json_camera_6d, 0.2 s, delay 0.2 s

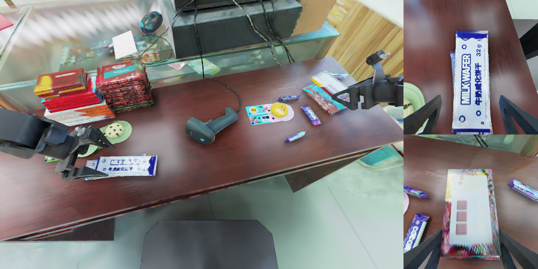R 446 -130 565, -33 -18 93, 88 -41 24, 67. L -245 67 463, 58 40 71, 2 86 -51, 74. Base. Camera 483, 0 -51 -86
{"right": {"position": [0.446, -0.130, 0.565], "rotation": [-0.335, -0.897, -0.289, 0.883, -0.405, 0.235], "gripper": 0.067}, "left": {"position": [-0.245, 0.067, 0.463], "rotation": [0.812, -0.308, -0.495, 0.018, 0.862, -0.507], "gripper": 0.074}, "base": [0.000, 0.000, 0.000]}

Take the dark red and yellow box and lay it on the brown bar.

{"right": {"position": [0.451, -0.130, 0.566], "rotation": [-0.332, -0.899, -0.285, 0.888, -0.400, 0.228], "gripper": 0.060}, "left": {"position": [-0.247, 0.067, 0.464], "rotation": [0.813, -0.312, -0.491, 0.023, 0.860, -0.510], "gripper": 0.074}, "base": [0.000, 0.000, -0.001]}
